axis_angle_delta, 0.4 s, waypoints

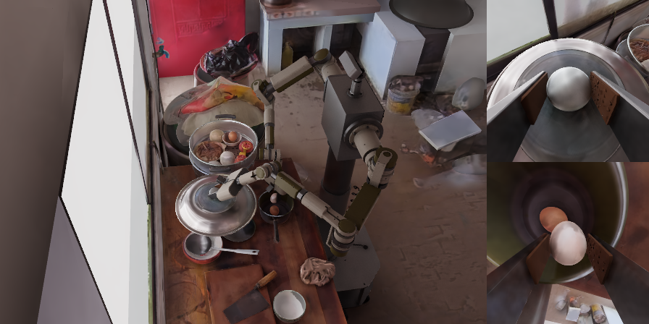R 318 -4 99, 0 0 -100, 48 -88 0, 45. L 641 230 448, 57 -41 -71, -58 -81 0, 50. Camera 735 1571 1932, -11 -71 -70, -99 16 0

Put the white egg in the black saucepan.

right position: -3.8 2.3 -5.0; rotation: 0.00 0.03 -1.00 3.8; gripper: 4.2
left position: 0.0 0.0 0.0; gripper: 0.7
